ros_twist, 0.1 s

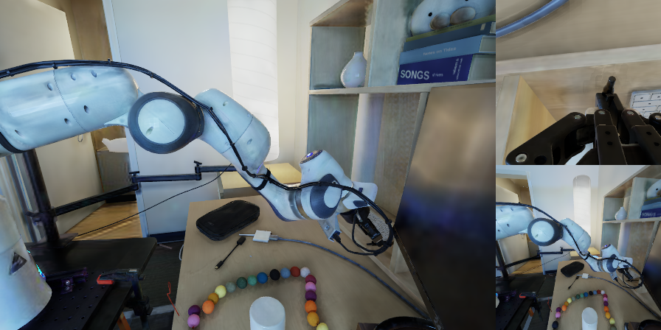R 862 206 29, 62 -2 -79, 5 100 1, 8. Camera 452 -386 456, 5 96 -28, 100 -6 -3

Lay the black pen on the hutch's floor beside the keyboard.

twist: {linear: {x: 0.006, y: -0.001, z: -0.023}, angular: {x: 0.00, y: 0.00, z: 0.00}}
gripper: {position: 0.000}
